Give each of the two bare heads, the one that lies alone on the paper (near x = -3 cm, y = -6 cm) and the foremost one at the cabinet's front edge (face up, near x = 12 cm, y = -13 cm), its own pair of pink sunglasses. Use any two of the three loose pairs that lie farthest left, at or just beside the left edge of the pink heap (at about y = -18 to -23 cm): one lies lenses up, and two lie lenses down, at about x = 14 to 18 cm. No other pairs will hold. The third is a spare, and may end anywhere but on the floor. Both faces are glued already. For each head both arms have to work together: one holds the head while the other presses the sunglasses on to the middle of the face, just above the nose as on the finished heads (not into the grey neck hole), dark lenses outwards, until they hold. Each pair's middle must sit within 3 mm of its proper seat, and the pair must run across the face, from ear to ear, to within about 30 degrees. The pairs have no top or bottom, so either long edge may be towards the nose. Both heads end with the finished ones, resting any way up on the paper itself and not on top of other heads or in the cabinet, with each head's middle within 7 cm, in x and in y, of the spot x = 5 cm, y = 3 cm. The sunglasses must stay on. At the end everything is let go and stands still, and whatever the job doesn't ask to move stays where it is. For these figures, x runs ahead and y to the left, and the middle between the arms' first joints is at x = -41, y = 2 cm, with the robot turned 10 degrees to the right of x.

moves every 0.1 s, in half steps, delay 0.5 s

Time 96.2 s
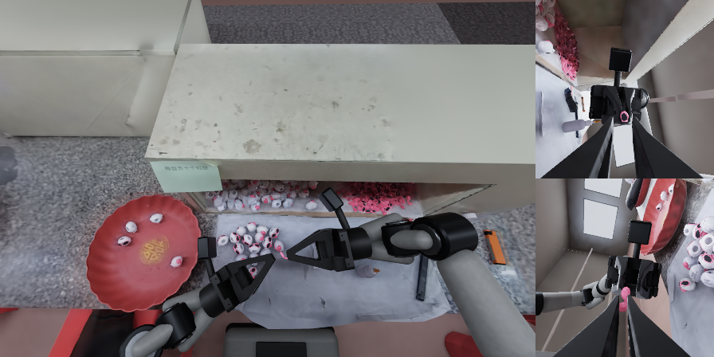C565 R507608263401502485499598522008e575575198 L501610262581477554483403484018e429586164

L503500500
hold
hold
hold
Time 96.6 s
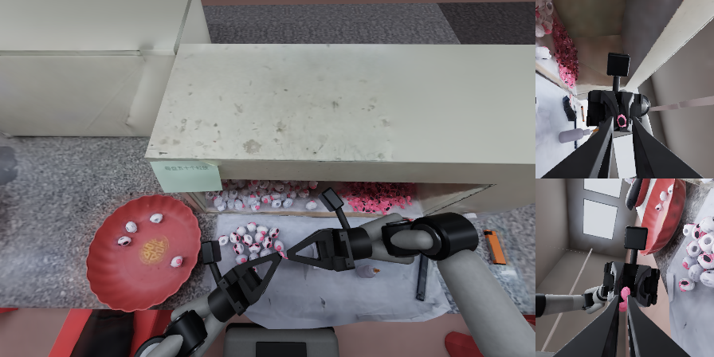C565 R507608263401502485499598522008e575575198 L503609262577476559484403482018e431588161

hold
hold
hold
L504498502
L509498506
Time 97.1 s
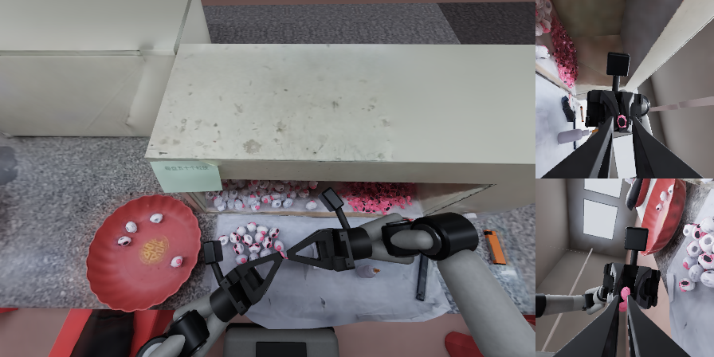C565 R507608263401502485499598522008e575575198 L504609263577476559484403482018e432588161

L506496505
L502498503
L498498504501500502495
L498498504501500502495
L498498504501500502493
L497500502501500502495
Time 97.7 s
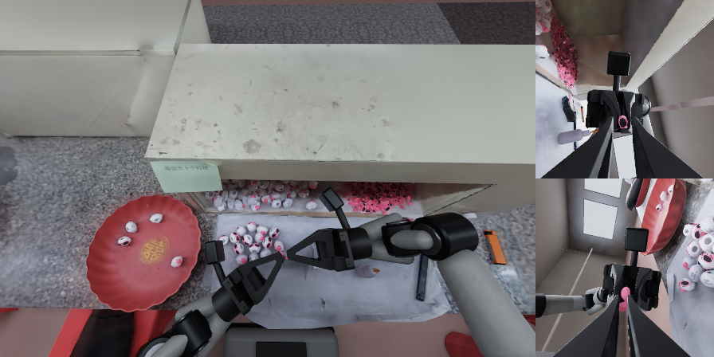C565 R507608263401502485499598522008e575575198 L505609263577476559484403482018e433588161

L497500502500500500495
L498498501502500499495
L498496501502500499495
R500502500498498501514 L498498501502500499495
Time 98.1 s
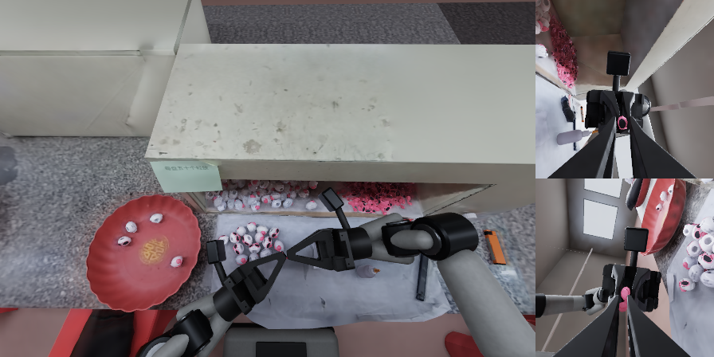C565 R507608263401502485499598522008e575575198 L505609263577476559484403482012e433588161

R500502500498498501514 L500498500500500500506
R516508508506498501510
R531510514514498499500
R543534527531502491500 L512498496490496497500
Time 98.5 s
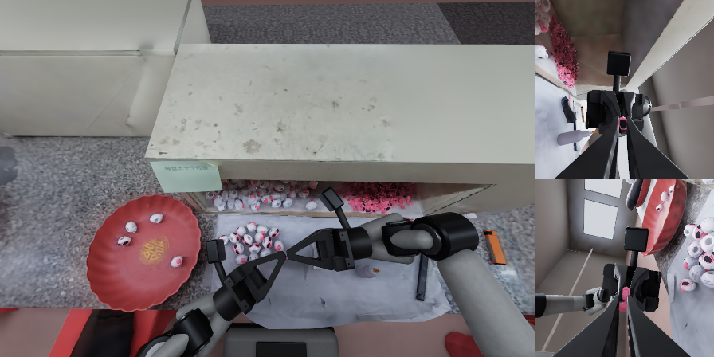C565 R507608263401502485498598522008e575575198 L505609263577477559484403482007e433588161

R549554538545508486500 L527492492482492493500
R540554540554510485516e518506481 L557480489464482485500
R536556538558514481516e519516468 L579482488448474481500
R535552536562512476510 L579476488440466480500
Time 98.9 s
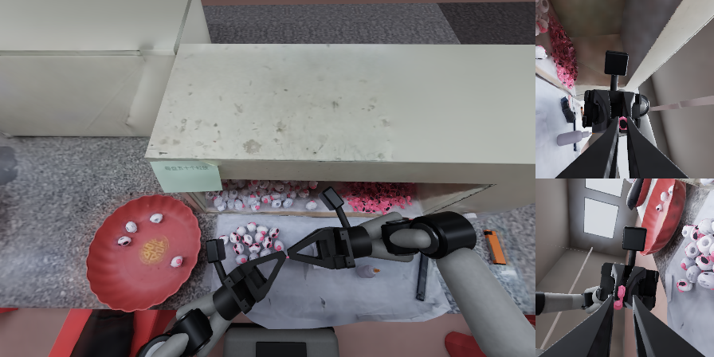C565 R508609264401502484498597525019e575574199 L505609263577476559484403481007e433589161

R528546534562508473500 L565478493435460484500
R532538539561504469500 L555478493434458485500
R537532542560498467500 L554480495434458490500e569510525
R538526547555486463500 L546480498434454492500e500486623
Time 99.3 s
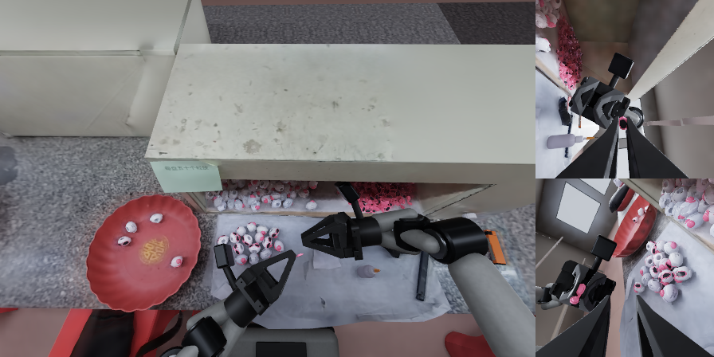C565 R516618272402516492509582556028e578574197 L512607263571485569482402497007e438591157

R539522551551480461500 L546476501439456499500
R530514550540474467500 L539480505444460502500e525454692
R514502545530472477500 L545474503450464503500e568450656
R502502529516476485500 L536466511471476502500
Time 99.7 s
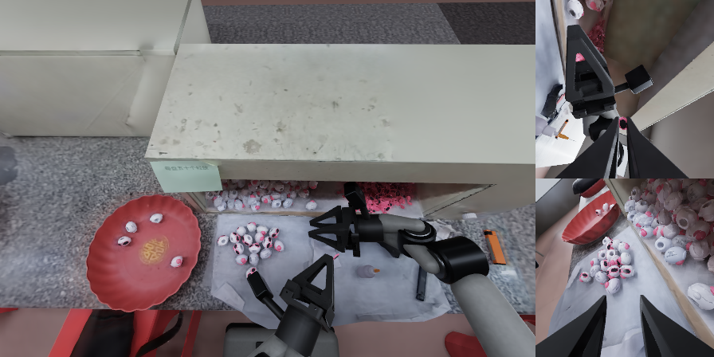C565 R522626280407535508525545586032e580577192 L527604261548516586467412535007e456596152

R498500521508484491500 L531476504482486499500
R491500514505490496500 L520500493484492499500
R489502508502492499500 L514504492489496498500
R490500503 L509500496494498499500
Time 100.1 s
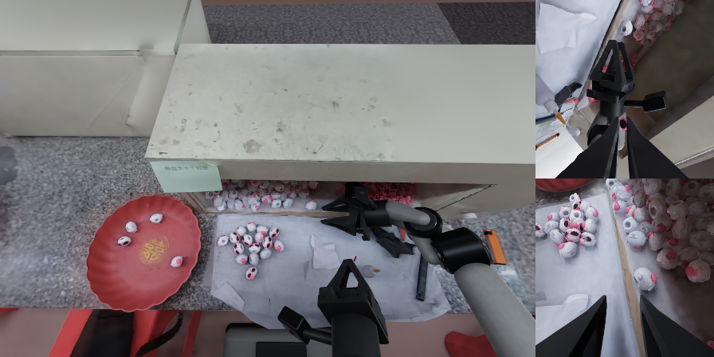C565 R530633289417555511519509598032e579573198 L534602259520554582452433556007e460592177

R493498500 L506502495
R496498498 L504504495
L505504494
L505504494
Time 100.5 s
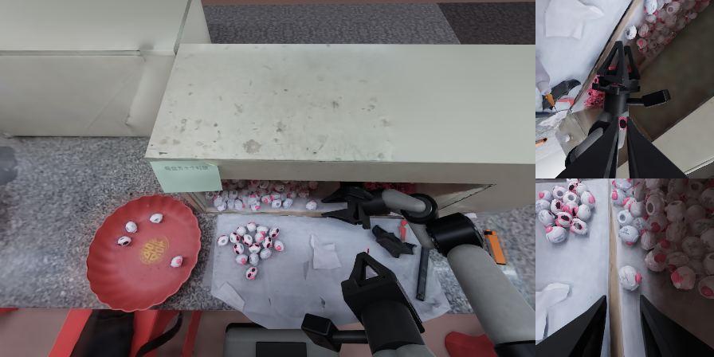C565 R531634293420559507510501600032e573569205 L538598261511563577445439558007e470587189

L504504495
L502502496
hold
hold
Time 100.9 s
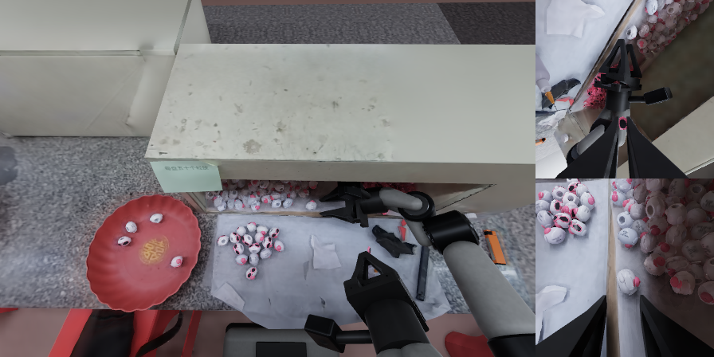C565 R530634294420559507509501600032e571568207 L538598261510564576444440558007e472587190

hold
hold
hold
R485502506
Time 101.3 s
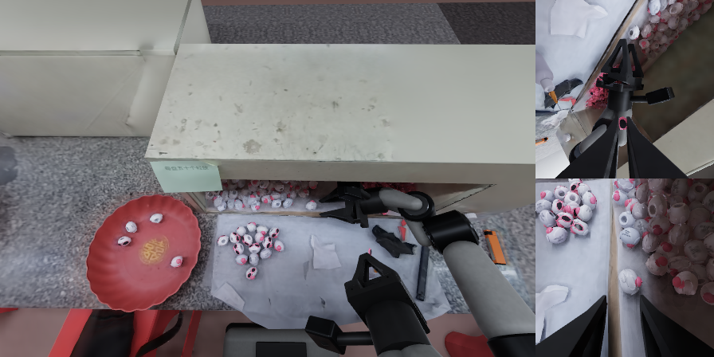C565 R530634293420559506508501600032e571567207 L539598261510565576445441558007e472587190

R468506511
R464504512
R472500509
R488500507e494502502
R495504504
R496506501
R495506496
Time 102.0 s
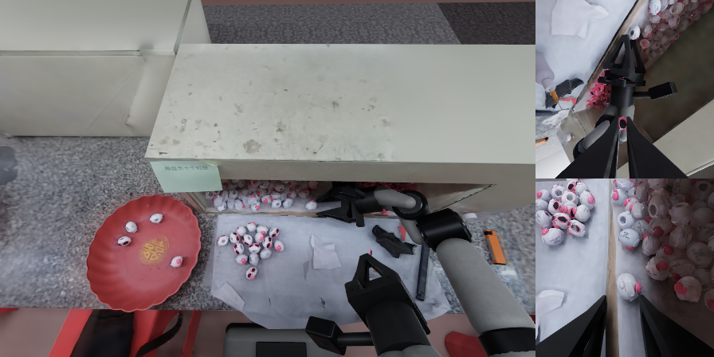C565 R527635294420560505507502600032e568567209 L539598260510565575445441559007e472587190

R500502500499502498495
R503502500499502498495
R500502500500502500495
R503502500500502500492
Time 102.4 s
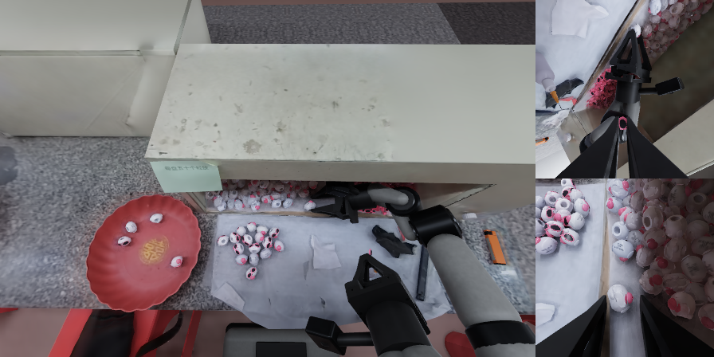C565 R525635296420559506507501600032e565566211 L539598260510565575445441559007e472587190

R503502500500502500495
R501500502500502500492
R500500500500500500492
R500500500500500500495
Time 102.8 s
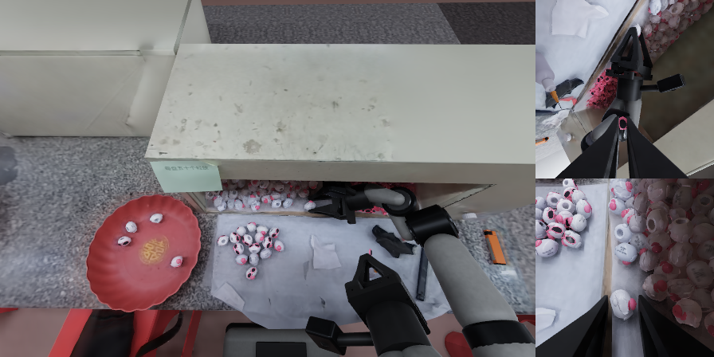C565 R523635295420560505506501600029e565566211 L539598260510565575445441559007e472587190

R500500500500500500495
R503494498504498502506
R508488494507498502500
R517484482514494505500
